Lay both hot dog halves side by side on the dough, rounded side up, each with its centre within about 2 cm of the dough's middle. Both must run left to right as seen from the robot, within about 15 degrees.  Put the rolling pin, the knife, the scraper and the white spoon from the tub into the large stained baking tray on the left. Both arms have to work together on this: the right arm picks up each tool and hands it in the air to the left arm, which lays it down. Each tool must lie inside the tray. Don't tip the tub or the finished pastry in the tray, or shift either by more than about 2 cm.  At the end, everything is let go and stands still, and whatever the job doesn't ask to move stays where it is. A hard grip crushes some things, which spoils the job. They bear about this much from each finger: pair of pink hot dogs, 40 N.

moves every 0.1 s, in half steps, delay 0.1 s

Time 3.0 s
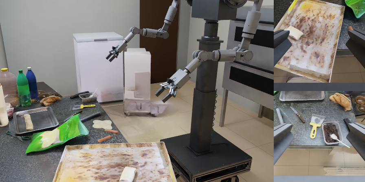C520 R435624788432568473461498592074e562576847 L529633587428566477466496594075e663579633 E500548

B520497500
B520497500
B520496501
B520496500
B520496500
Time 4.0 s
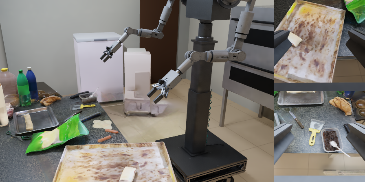C520 R423624785433568472461498592074e550576843 L517633583428566477466496594075e651579629 E500548

B520497501
B520496501
B520496500
B520496500
B520496501
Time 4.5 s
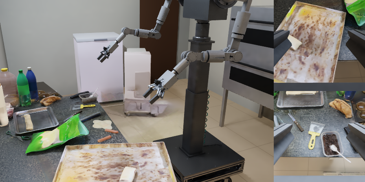C520 R417624783433568472461498592074e544576841 L511633581428566477466496594075e646579628 E500548

B520496501
B520496500
B520496500
B520497500
B520497501
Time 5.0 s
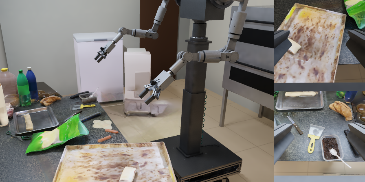C520 R411624781433568472461498592074e538576840 L505633580428566477466496594075e640579626 E500548

B520497501
B520496500
B520496500
B520496501
B520496501
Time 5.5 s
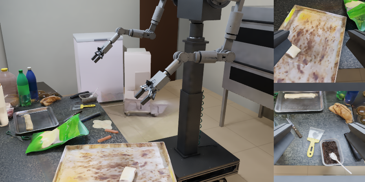C520 R405624779433568472461498592074e532576838 L499633578428566476466496594075e634579624 E500548

B520496500
B520496500
B520496501
B520497501
B520497500
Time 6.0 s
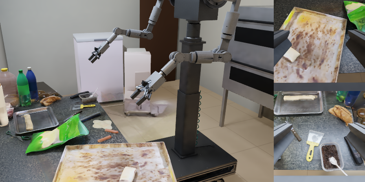C520 R399624777433568472460498592074e526576836 L493633576428566476466496594075e628579623 E500548

B520497500
B520496501
B520496501
B520496500
B520496500
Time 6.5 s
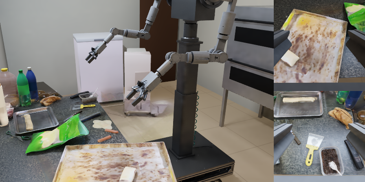C520 R393624775433568472460498592074e520576834 L487633574428566476466496594075e622579621 E500548

B520496501
B520496501
B520496500
B520497500
B520497500
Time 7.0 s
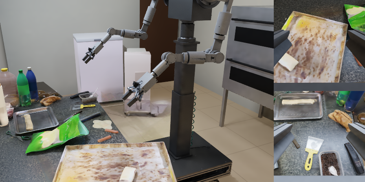C520 R387624773433568472460498592074e514576832 L481633572428566476466496594075e616579619 E500548

B520497501
B520496501
B520496500
B520496500
B520496501
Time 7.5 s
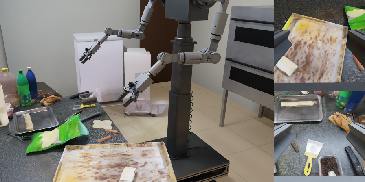C520 R381624771433568472460498592074e508576830 L475633570428566476465496594075e610579617 E500548

B520496501
B520496500
B520496500
B520497501
B520497501
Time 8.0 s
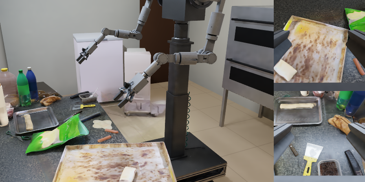C520 R375624770433568472460498592074e501576829 L470633569428566476465496594075e604579616 E500548

B520497500
B520496500
B520496501
B520496501
B520496500
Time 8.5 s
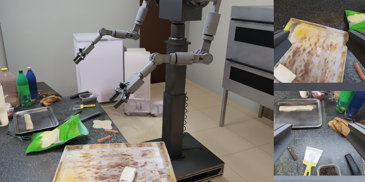C520 R369624768433568472460498592074e495576827 L464633567428566476465496594075e598579614 E500548

B520496500
B520496501
B520496501
B520497501
B520497500
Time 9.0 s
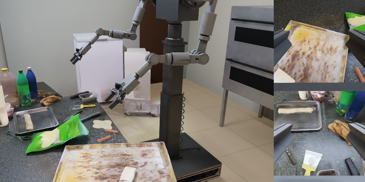C520 R363624766433568472460498592074e489576825 L458633565429566476465496594075e592579612 E500548

B520497500
B520496500
B520496500
B520496501
B520496501
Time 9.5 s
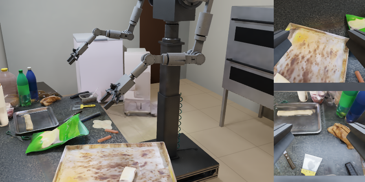C520 R357624764433568472460498592074e483576823 L452633563429566476465496594075e586579610 E500548

B520496501
B520496500
B520496500
B520497501
B520497501
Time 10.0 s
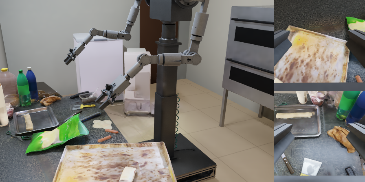C520 R351624762433568472460498592074e477576821 L446633561429566476465496594075e580579609 E500548

B520497500
B520496500
B520496501
B520496501
B520496500
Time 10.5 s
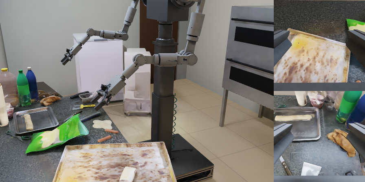C520 R345624760433568472460498592074e471576820 L440633559429566476465496594075e574579607 E500548

B520496500
B520496501
B520496501
B520497500
B520497500
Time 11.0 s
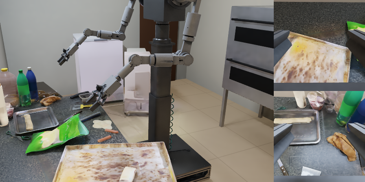C520 R339624758433568472460498592074e465576818 L434633557429566476465496594075e568579605 E500548

B520497501
B520496501
B520496500
B520496500
B520496501
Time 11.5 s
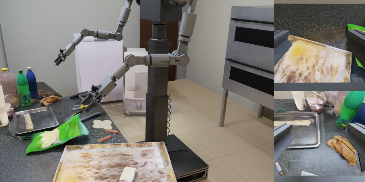C520 R333624756433568472460498592074e459576816 L428633555429566476465496594075e563579603 E500548

B520496500
B520496500
B520496501
B520496501
B520497500
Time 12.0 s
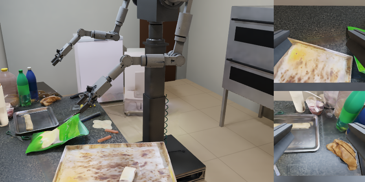C520 R326624754433568472460498592074e453576814 L422633554429566476465496594075e557579602 E500548

B520497500
B520497501
B520496501
B520496500
B520496500
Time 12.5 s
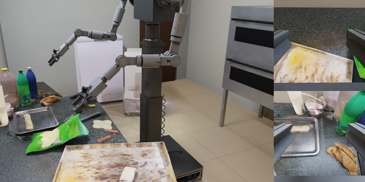C520 R321624752433568472460498591074e447576812 L417633552429566476465496594075e551579600 E500548

B515497501
B510497500
B505498500
hold
hold
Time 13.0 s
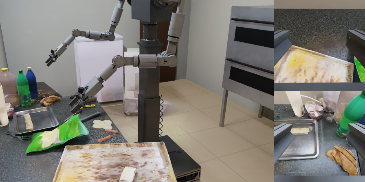C520 R317624751433568472460498591074e443576811 L413633551429566476465496594075e547579599 E500548

hold
L498504506e498500499
L496514520499506497500e495500502
L493526538499514493500e490500502
L489538556499518491500e486500503
L488546575500524489500e482500506
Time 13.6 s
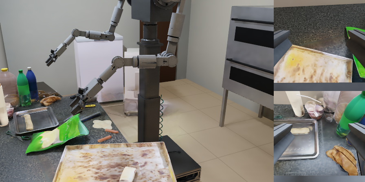C520 R317624751433568472460498591074e443576811 L412637556429568480471499596075e546579599 E500548

L487556592501530487500e478500506
L488560606501534487500e475500507
L494564617499538487500e475498509
L498564627499540487500e472498510
L504562634501544487500e469498511
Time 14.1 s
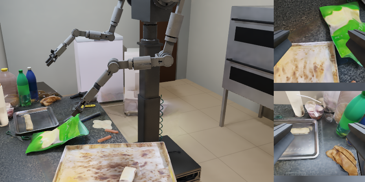C520 R317624751433568472460498591074e443576811 L410653584435576501504501600075e540578601 E500548

L512562640501548487500e467496510
L518558642500548489500e467496510
L525552641501550492500e467496512
L533548638502550494500e467496512
L537540633504550495500e469494513
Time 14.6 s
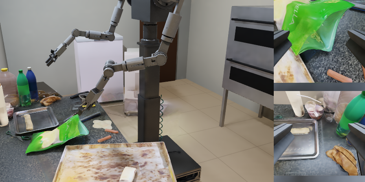C520 R317624751433568472460498591074e443576811 L415670623451582529550499587075e532577604 E500548

L542534626503550497500e466494514
L542528616504546500500e469494513
L546524606504544500500e470492513
L546520596504540502500e473492512
L544514586506538502500e476492511
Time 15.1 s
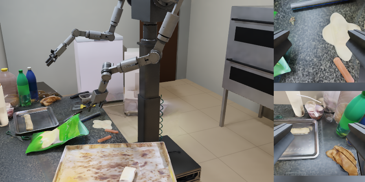C520 R317624751433568472460498591074e443576811 L427678655470581550583497555075e523576607 E500548

L542512574506534502500e476492511
L536506563505530504500e478494510
L535504552505526504500e483494508
L528504542506520502500e484494506
L523504534503516503500e486496507
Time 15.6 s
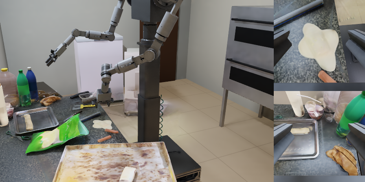C520 R317624751433568472460498591074e443576811 L438681673484578560596499528075e518574610 E500548

L514500523503512503500e491496505
L511500511502508501500e493498501
L505500504e497500501
hold
hold
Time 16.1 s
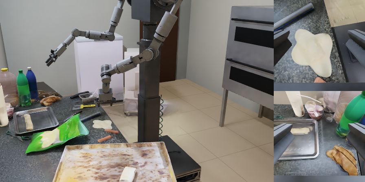C520 R317624751433568472460498591074e443576811 L441681677488577563598499520075e516573611 E500548

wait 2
R508508486499498497500e499500497
R529530447499492493500e498500488
R559560401497486486500e498500480
R593584363495482481500e497500471
R623600343497478477500e497500462
R653612339501474472500e495498456
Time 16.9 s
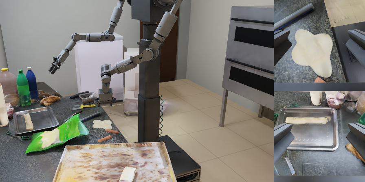C520 R333640728445575463450506586074e442576806 L441681677488577563598499520075e516573611 E500548

R672616351505472472500e492496453
R680620377509472473500e492494451
R678620408515474476500e492494453
R662612445519476482500e489492454
R638602478521480487500e491492459
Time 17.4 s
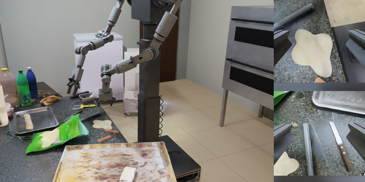C520 R380673696476589461433513573074e440575794 L441681677488577563598499520075e516573611 E500548

R608592507522484490500e490490461
R576576521521486496500e491490466
R548560529518490499500e492492473
R528542527513494499500e493494480
R513522516508498501500e497496488
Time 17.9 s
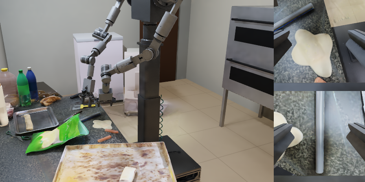C520 R403694700486596476425505566074e438573785 L441681677488577563598499520075e516573611 E500548

R502506505e500498496
hold
hold
hold
hold
R503512499509500493480
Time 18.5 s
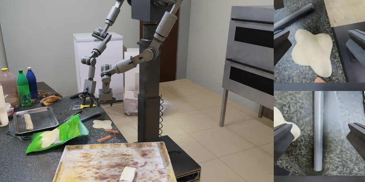C520 R404696702485597479425503566074e438572782 L441681677488577563598499520075e516573611 E500548

R506524501517500485480
R505516493514500488488
R504516495515502489500
R506520496520502484500
R505520493514500487500 L503508499
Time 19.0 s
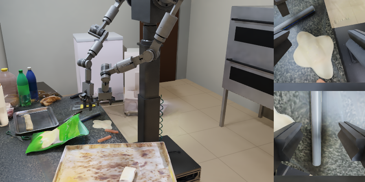C520 R405702704496600494425501566053e434565763 L440680678487577563598500520075e517576610 E500548

R504514491508502491500
R502516496510500491500 L500494500
R504518502509500493500 L502488501
R501516498512500492500 L503484499
R501514498509500495500 L501482498
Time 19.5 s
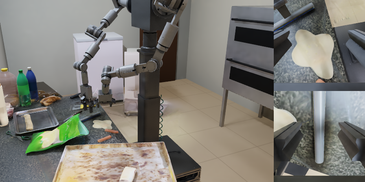C520 R406705703505600503425501567053e430566750 L440683678487577563598500520075e522590608 E500548

R499512497509500495500e497542492 L502482496
R504514500507500494500e498542490 L503482499
R503516499510500491500 L503480499
R504516502508500492500 L501478498
R502514501507500494500 L501482498
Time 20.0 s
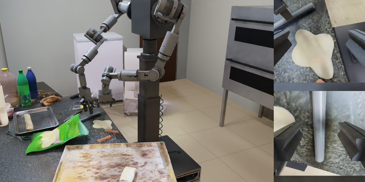C520 R407708703510599510426501567053e429574746 L440683678487577563598500520075e525603606 E500548

R500510496511500494500 L502482496
R500512496511500494500 L503482499
R499524497505500498500 L503482499
R497532497499500502500 L501480498
R499532497493500506500 L501480498
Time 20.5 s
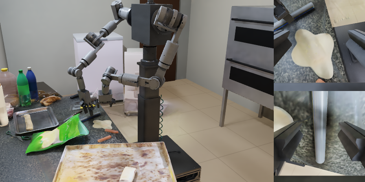C520 R407712703513598515426499567053e427582744 L440684677487577563598500520075e526614605 E500548

R500528500492500508500e477570579 L503476499
R503514503e474566571 L500476500e502510496
R503518514 L500492500
R502514505 L503494499
R501506498500500500460 L500496500
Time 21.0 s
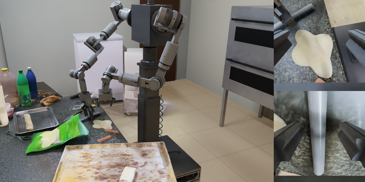C520 R407717703509599512426499567053e426591753 L441682677488577563598500520075e526615604 E500548

R501502498500500500460
R501500498500500500460
R500500500500500500479
R500502500500500500479
R500502500500500500479
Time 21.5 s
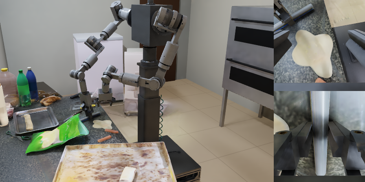C520 R407718703509599512426499567023e426590752 L441681677488577563598500520075e526615604 E500548

R500490500497500501490
R500476500
R498476504497500503490
R497476503496500505490e484530552
R499476502497500503490
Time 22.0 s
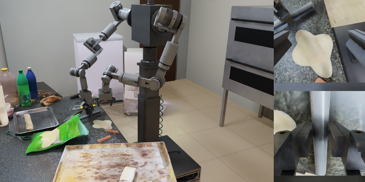C520 R408713702508599509426500567023e422595761 L441681677488577563598500520075e526615604 E500548

R499478502497500503490
R499476502494500504490
R497474501496500505490
R497476501497500503490
R500476500497500503490
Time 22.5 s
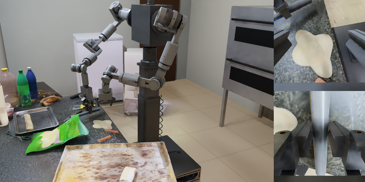C520 R408706702504600505426500567023e419599770 L441681677488577563598500520075e526615604 E500548

R499488502
hold
hold
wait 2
R505500498500494500490e504504502
R520496498500482500490e512506497
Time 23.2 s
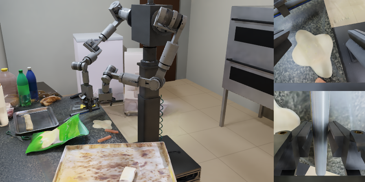C520 R408703702503600504425500566023e419600772 L441681677488577563598500520075e526615604 E500548

R541492496503468499490e523510492
R555486493504456500490e534510482
R563480490504448500490e543512481
R569476492505442498490e548512479
R569472492505442498490e550510480
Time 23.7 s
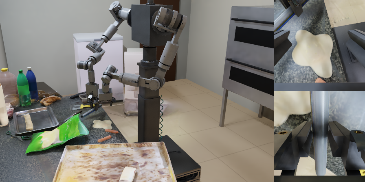C520 R420699701501600508405498532023e426602769 L441681677488577563598500520075e526615604 E500548

R564470492504446500490e550510480
R557470494504450500490e546508483
R547472496505458498490e539504484
R534478497503470497490e531504487
R518488499503484499490e518504494
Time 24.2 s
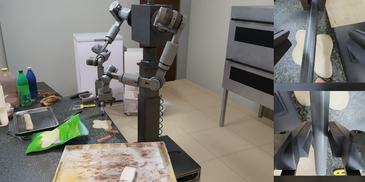C520 R435691700498599513401500485023e438604765 L441681677488577563598500520075e526615604 E500548

R508498501e507502499
R503500499
hold
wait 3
L499510506500500500473
L498520514500500500473
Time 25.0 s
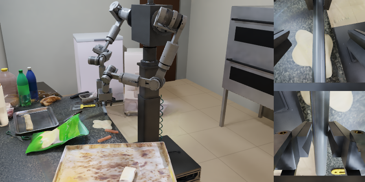C520 R437690700497599513402500480023e440604764 L441681677487577563598500520071e526615604 E500548

L497522518500500500482
L497522518e488496486
Re485500505 L497522516e487496479
Re481498505 L496522514
L497522516
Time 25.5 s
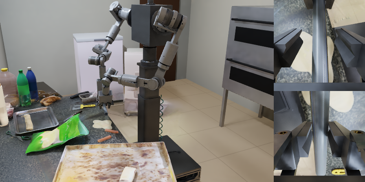C520 R438690700498599513402500480023e439604764 L440687681488577563598500520047e524614604 E500548

L497520518
L498512510500500500460e491498490
L499502502500500500460e495498485
L499502497500500500464
L500502500500500500478
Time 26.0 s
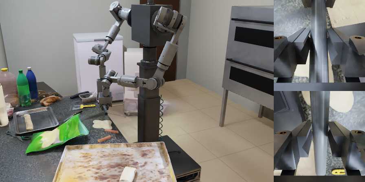C520 R438690700498599513402500480023e438604764 L440690684488577563598499520022e522614604 E500548

L500500500500500500478
L500500500500500500478
R500502500500500500517
R499502502500500500517
R500500500500500500515
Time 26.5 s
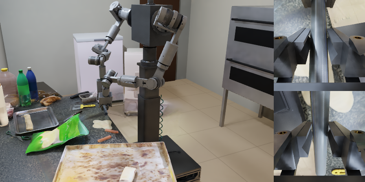C520 R438690700498599513402500480028e438603764 L440690684488577563598499520022e522614604 E500548

R500502500500500500505
hold
hold
hold
R501488498500500500512
R501476498500500500512
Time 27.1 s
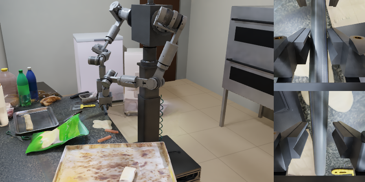C520 R438690700498599514402500480038e438603764 L440690684488577563598499520022e522614603 E500548

R500476496498500499509
R500480496e479494498 Le493496480
R501480498e478492495 Le491496475
R498484499
R500482500 L502494494
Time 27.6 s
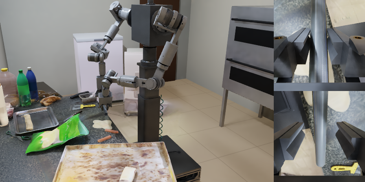C520 R438684699498599513402501480047e435602763 L440691684488577562598499520022e521613601 E500548

R500476500 L504486486
R498474499 L505484483
R498474499 L505482483e499496462
R500474500e481490494 L504482484e499494462
R500474500e479488493 L504486484
